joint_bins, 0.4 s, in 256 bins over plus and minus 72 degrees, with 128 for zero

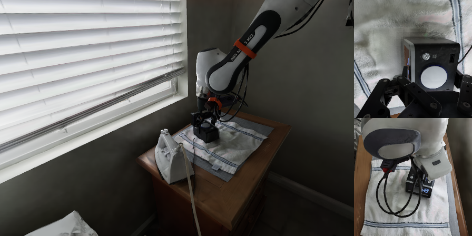R joints -13 55 11 -92 -17 145 31, 671 -27 48, 0 0 -100, 37 93 0, 75. Camera 313 563 479, 59 -66 -47, -76 -65 -5

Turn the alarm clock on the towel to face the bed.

126 114 129 110 128 132 129 101
